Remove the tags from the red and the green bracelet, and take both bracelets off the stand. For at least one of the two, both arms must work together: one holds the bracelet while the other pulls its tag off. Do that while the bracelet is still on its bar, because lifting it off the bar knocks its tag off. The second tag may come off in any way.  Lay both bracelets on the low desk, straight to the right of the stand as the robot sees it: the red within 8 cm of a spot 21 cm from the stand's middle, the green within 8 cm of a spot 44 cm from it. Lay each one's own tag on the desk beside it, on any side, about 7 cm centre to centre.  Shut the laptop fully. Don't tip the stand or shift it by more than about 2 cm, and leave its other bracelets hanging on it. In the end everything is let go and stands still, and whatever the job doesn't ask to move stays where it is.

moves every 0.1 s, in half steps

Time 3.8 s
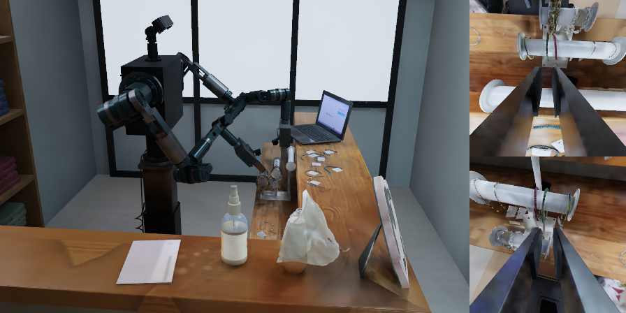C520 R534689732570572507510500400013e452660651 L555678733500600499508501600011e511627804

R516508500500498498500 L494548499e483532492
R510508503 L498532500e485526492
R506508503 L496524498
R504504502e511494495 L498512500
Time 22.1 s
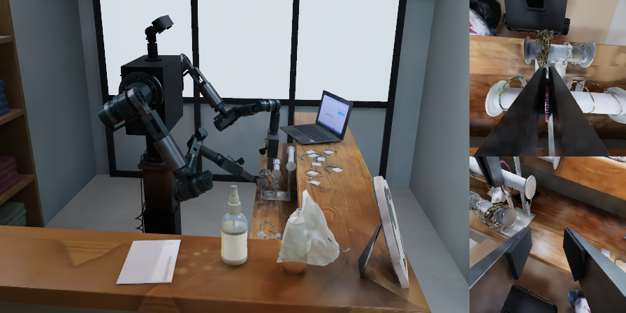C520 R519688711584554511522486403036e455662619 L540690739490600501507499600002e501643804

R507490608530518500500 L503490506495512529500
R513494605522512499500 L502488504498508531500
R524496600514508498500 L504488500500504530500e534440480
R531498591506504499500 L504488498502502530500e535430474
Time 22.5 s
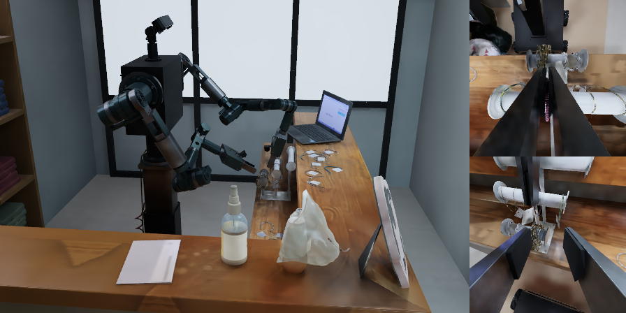C520 R524687733585551511513500401036e452663640 L540688740466594501513503599002e507634800

R531500575 L506490501503502524500
R531506557 L506494499502500520500
R526508533 L502496498501500510500
R522512514 L502496498
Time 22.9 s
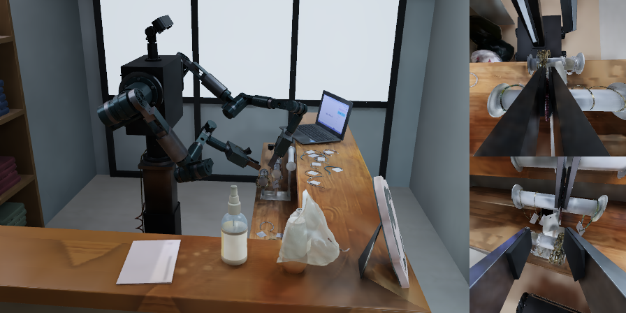C520 R529689743585552512513501401036e453660651 L541687739456590503513503599002e510624794

R513508505 Le507490509
Le507492511
L500500504
hold
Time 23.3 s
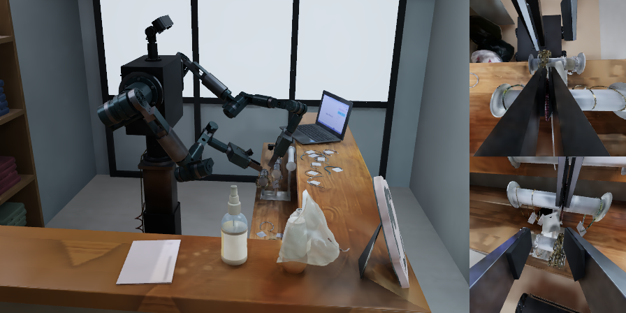C520 R530690743585552511513500401036e453660652 L541687739456590503513504599002e510624795

hold
hold
hold
hold
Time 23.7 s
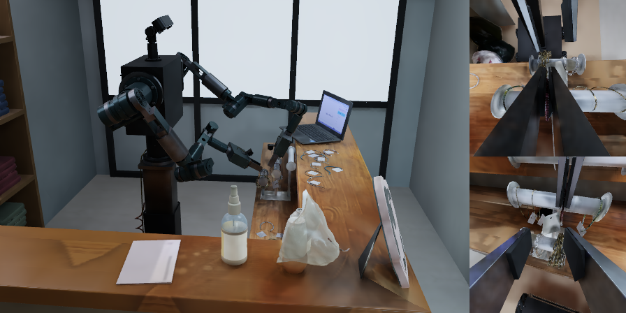C520 R530690743585552511513500401036e453660652 L541687739456590502513504599002e510624795

hold
hold
R512504497502502502500
R524510495504502502500
R526510497
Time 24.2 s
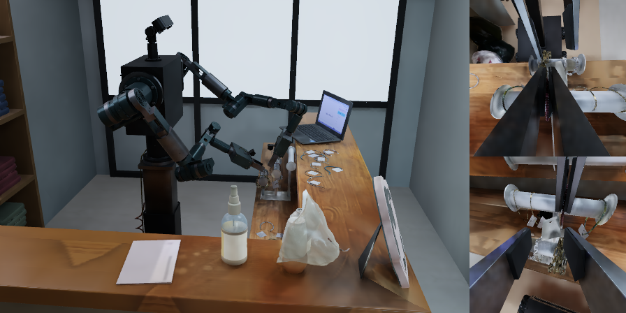C520 R534691743585552512513502401036e454659652 L541687739456590502513504599002e511623795

R522510499502502500500
R520512502 Le507488509
R518512502 Le509486511
R514508502 L502500504
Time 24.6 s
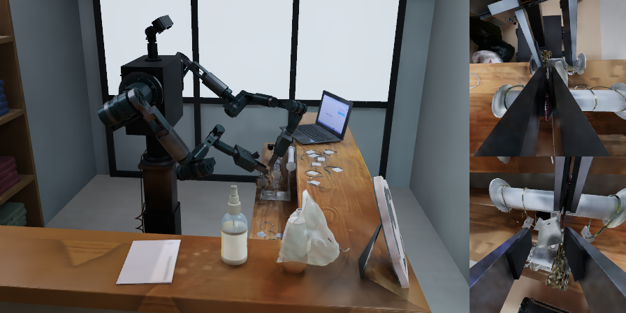C520 R538694743585552512512503401036e455658652 L541687739456590502513504599002e511622796

R514508502
R508506501500500500495
R502500500500500500495
R500500500500500500490
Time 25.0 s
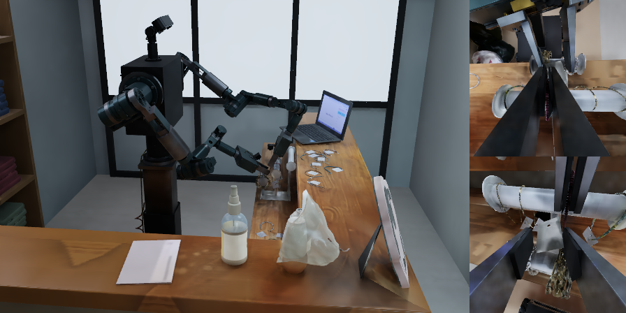C520 R539695743585552511511503401033e455658653 L541686739456590502513504599002e512622796

R500500500500500500490
R500500500500500500490
R500500500500500500490
R500500500500500500490
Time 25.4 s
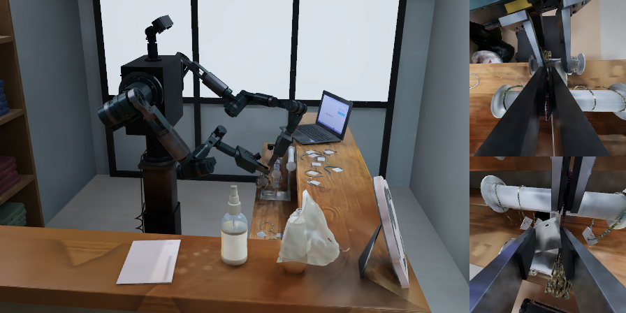C520 R539695743585552511511504401026e455658653 L541687739456590503513504599002e512622796

R500500500500500500495
R500500500500500500495
R496504500500500500495 L504496500
R494506503500498500505 L506494499
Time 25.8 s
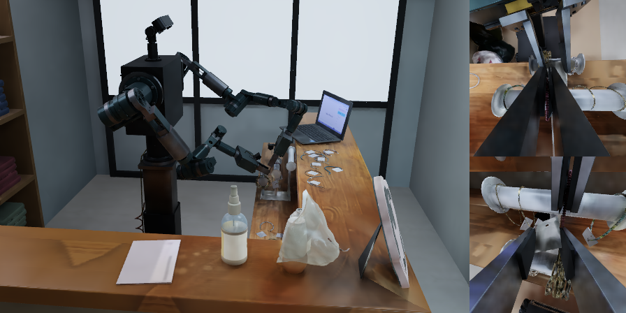C520 R539694743585552511511504401026e455658653 L541686739456590502513504599002e512621796

R496506500 L508494501
R498504498 L508494501
R498504500 L504496500
hold
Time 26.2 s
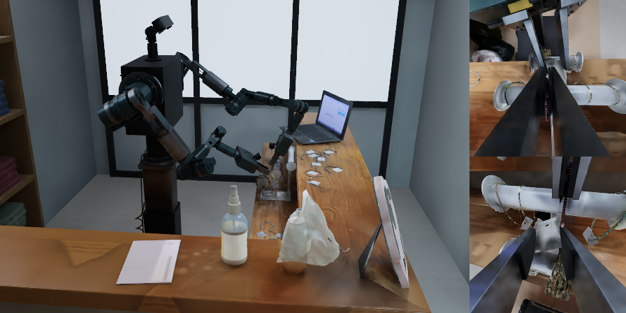C520 R539695743585551512512504401026e455658652 L542685739456590503513503599002e512619795

hold
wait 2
R490494497
R477488497498502500500
R465480492
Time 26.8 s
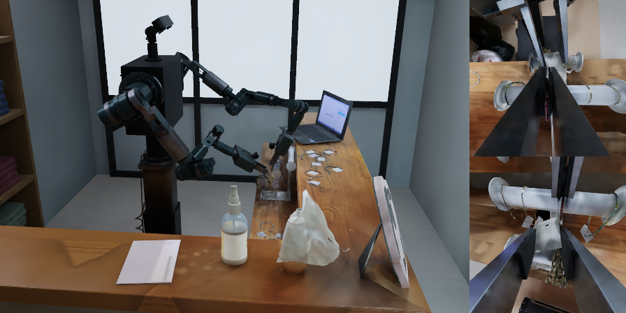C520 R536693743585552511511503401026e454659651 L542685739456590503513504599002e512619795

R457474491
R468484470
R482496448
R494504416
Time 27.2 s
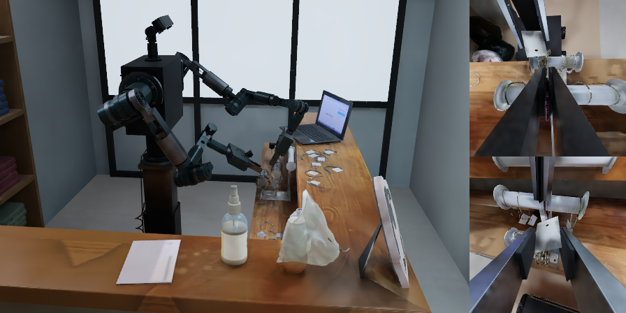C520 R530689734585551511511504401026e453662643 L542685739456590503513504599002e512620796

R501504393
R510512386502504504500 L498504500499498494500
R519520387505506507500 L496508500499498488500
R533528389508510515500 L496512502498500484500
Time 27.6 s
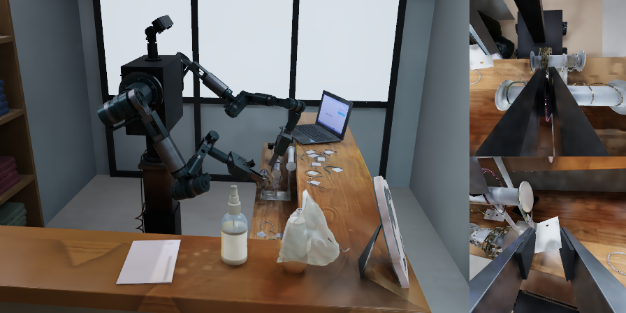C520 R531693711582556511508507401026e452664622 L542686739462592501512504599002e512624799

R545534392509514521500e492500432 L494512503498500482500
R556538395511518523500e492498447 L494510503497500478500
R558542398513520525500 L496512502497498478500
R559540400511518523500 L496510502497500478500
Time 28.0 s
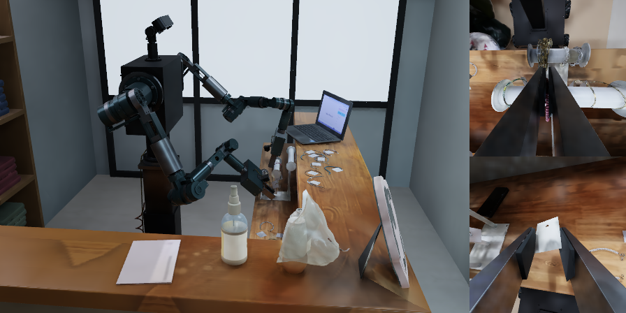C520 R542702690572570507493517402026e452663610 L541688739478598499512504599002e509632808

R555536405511518523500 L496506502497500476500
R542544431508514517500 L496508502497500476500
R529554454505508509500 L494508501497502478500e474546515
R514556480501504506500 L496506500498500480500e468550506
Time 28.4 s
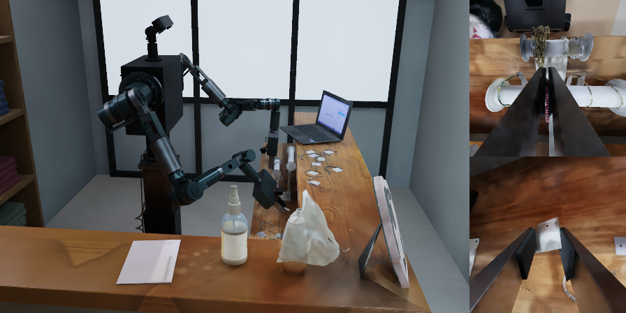C520 R551712677564576505483521404026e453662605 L542690740496600498513503599002e506639814

R508552497e484514516 L494506499496500482500
R502538504e484514514 L496502500498500484500
R498526500 L498500502498500486500
R500512500500500500517 L500496500499500492500e476528489
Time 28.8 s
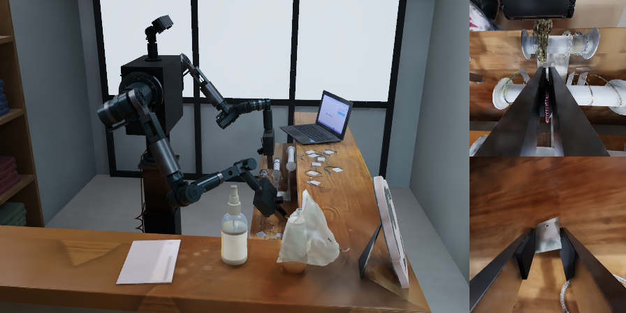C520 R551719677564577505483520404031e451664607 L541689740508600496513503599002e503644816

R500504500500500500517 L502492502e477526477
R500500500500500500505 L498496496
hold
hold
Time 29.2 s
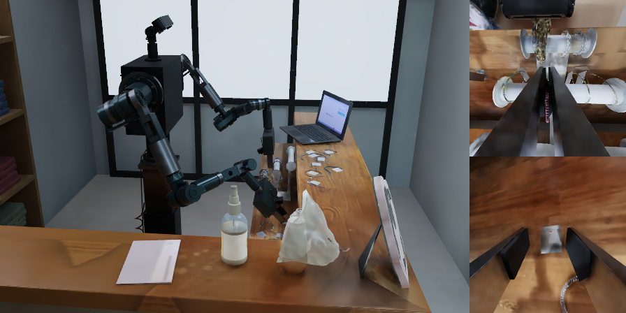C520 R551720677564577505483520404042e451664607 L541689740508600496513503599002e500647814

hold
R490490497 L496494498
R479480496 L492488497
R476460483502500500538 L496484498
R472442471502500500538 L500482500e494504485
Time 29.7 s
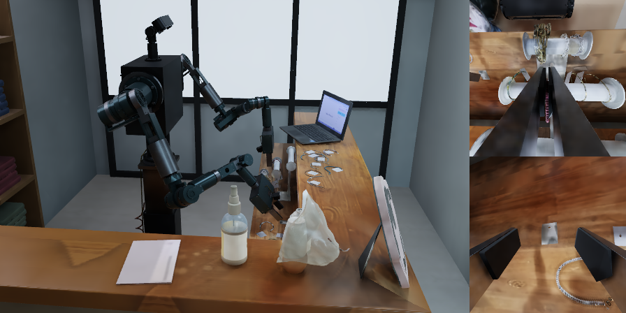C520 R546713675564577505483521404072e449663602 L541686740508600496513503599002e500647813

R470426451498498498515 L502478500e494504483
R470414435 L498478496
R472426419494496503500 L500474498
R475438410491490507500 L500470500
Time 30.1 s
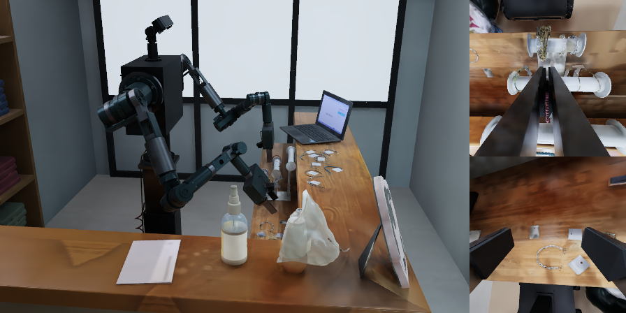C520 R540699663562578505485519403080e448658590 L540682740508600496513503599002e500647810

R480454398485486510500 L500482500
R484466385479484513500 L502496498
R487472391481484512500
R490476400483486510500
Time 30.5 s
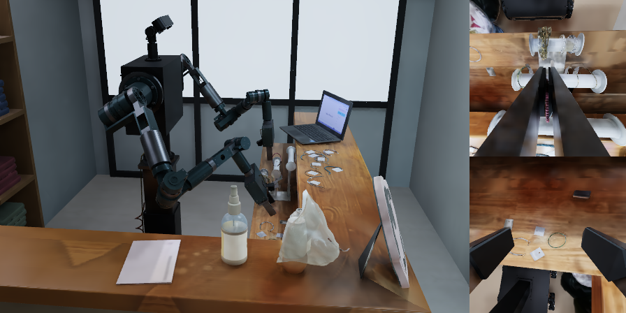C520 R535690639553585502497505400080e447645571 L541679739508600496513503599002e501646810

R492484430489490507500
R495490458493494505500
R500496480
R502498496
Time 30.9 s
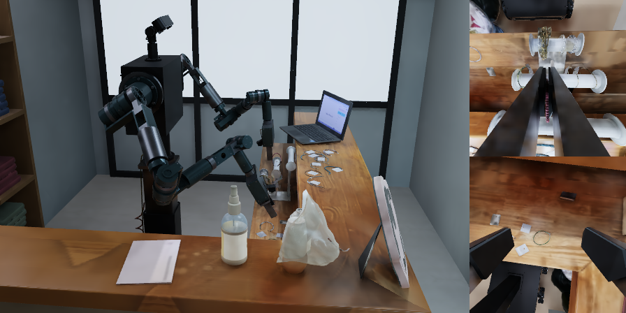C520 R534688631550586500501500400080e446640565 L541679739508600496513503599002e501646810

hold
hold
L491490495500498500500
L485478490
L480474466492492497500
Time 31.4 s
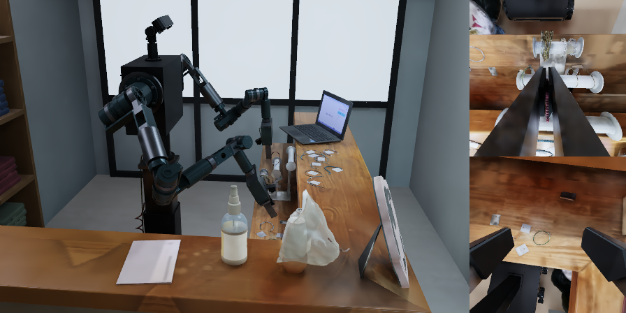C520 R534688631550586500501500400080e446640565 L539676737509599495510504599002e500646808

L477474444483486492500
L480494414468476486500
L483512391457464481500
L481532393456460483500
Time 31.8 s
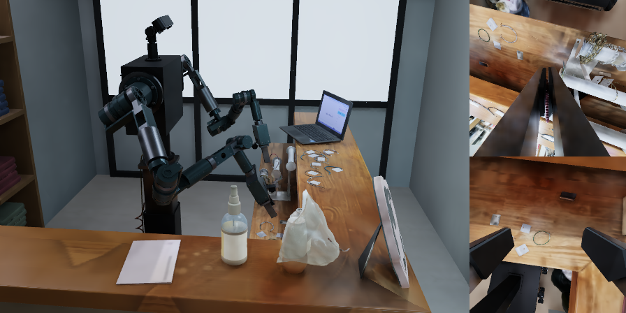C520 R534688631550586500501500400080e446640565 L536675717525593473489530595002e491654804

L486546399454458485500
L487572411457454491500
L490592421459454497500
L493600428458454499500
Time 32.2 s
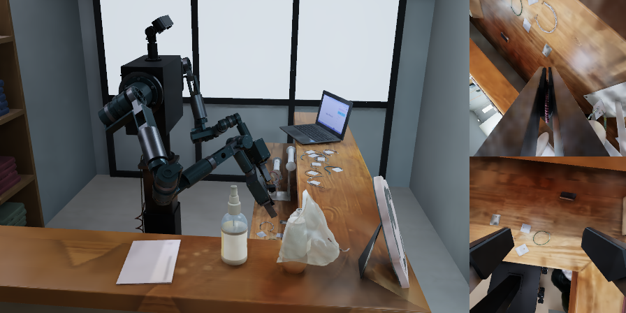C520 R534688631550586500501500400080e446640565 L536690698546577456462562569002e472668801

L496602432458452499500
L494602446468462500500
L495598458476472501500
L502582480490486501500
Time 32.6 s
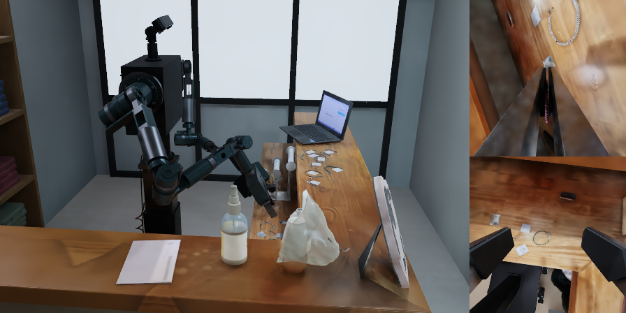C520 R534688631550586500501500400080e446640565 L536710686559566453449575541002e454674797

L502566496
L504542502
L500526502
L500512500500500500514
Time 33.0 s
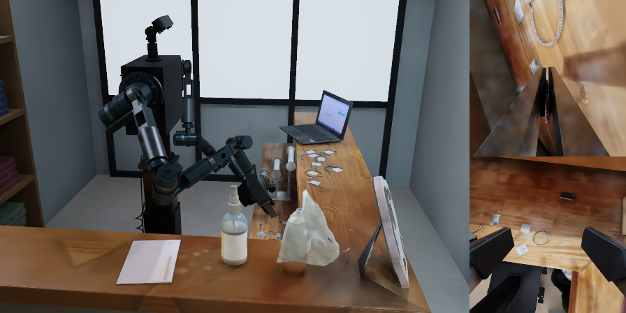C520 R534688631550586500501500400080e446640565 L537718686559566453449576541002e454674796

L500502500500500500512
hold
hold
hold
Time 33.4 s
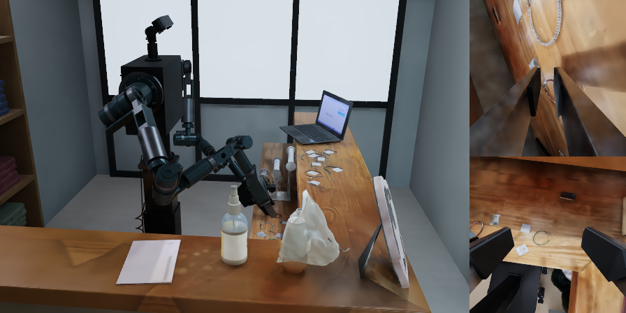C520 R534688631550586500501500400080e446640565 L537719686559566453449575541014e453674796

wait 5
L491492507
L482482516
L474462517500500500495
L469444514500500500495
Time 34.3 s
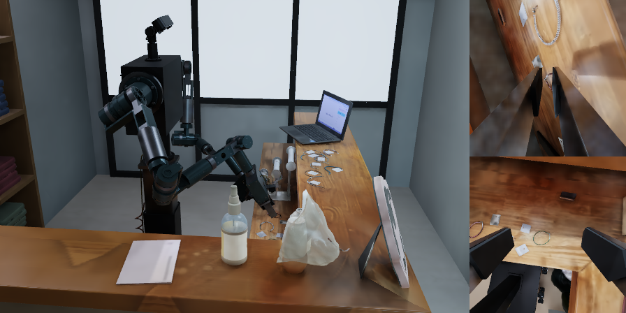C520 R534688631550586500501500400080e446640565 L533712689559566454448575541010e451675798

L471416510498498502495
L473394509497496504495
L499392528493484513495
L524396549492474519500
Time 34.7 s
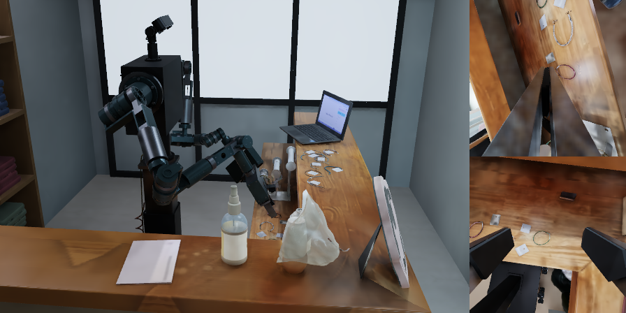C520 R534688631550586500501500400080e446640565 L530692695558570458439572534000e450674795

L537398560493470523500
L544402561491466527500e564470466
L550406563487464524500e582468480
L557406570488466518505
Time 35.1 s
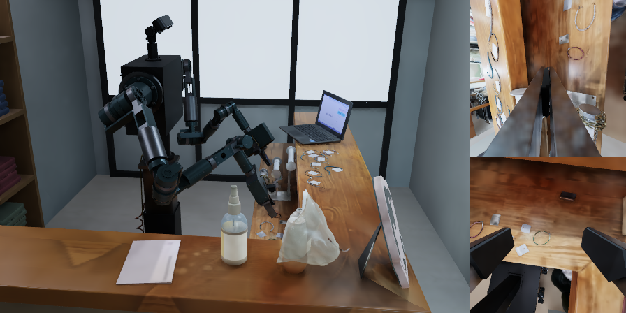C520 R534688631550586500501500400080e446640565 L539671710554578467420560511000e461668788

L557416572486464516500
L561424573484460514500e571468502
L568434580483458510500e568472516
L575440586482456504500
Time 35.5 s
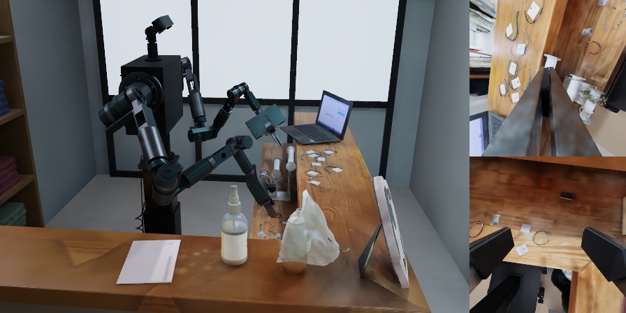C520 R534688631550586500501500400080e446640565 L553656727555579474417551478000e473662787

L575448588480454502500
L575452588478452503500e552478532
L575454588480452502500e564474545
L580452593484454500500
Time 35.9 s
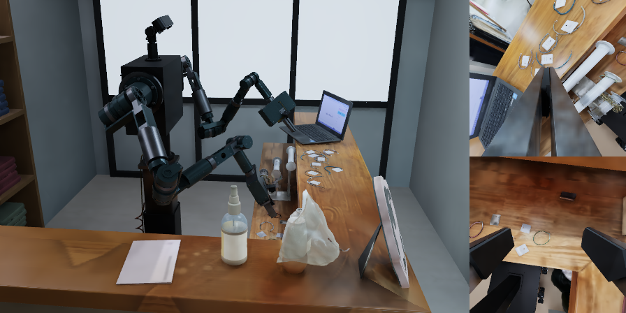C520 R534688631550586500501500400080e446640565 L569646747561577483431543442000e483657792

L577454589480454500500
L575454590480452500500e555464536
L575452592480452500500e564458551
L578448595482454500500
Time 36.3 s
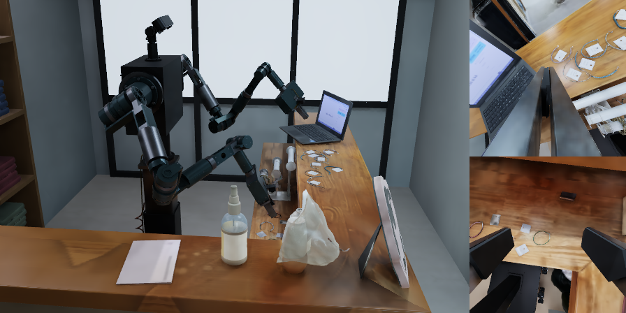C520 R534688631550586500501500400080e446640565 L586636766565576494457530415000e494649797

L575452592480454500500
L575452588480452500500e555444538
L573452590480452502500e561434551
L576450596482454500500
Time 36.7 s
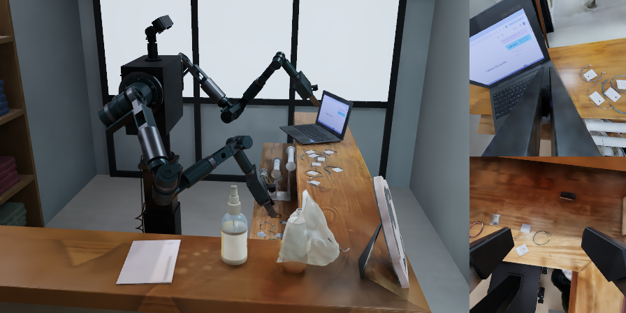C520 R534688631550586500501500400080e446640565 L602627786564577506491515402000e505636803

L575450590482456500500
L575456588480456500500
L579464587484464500500e542418545
L581472585488474501500e539414556
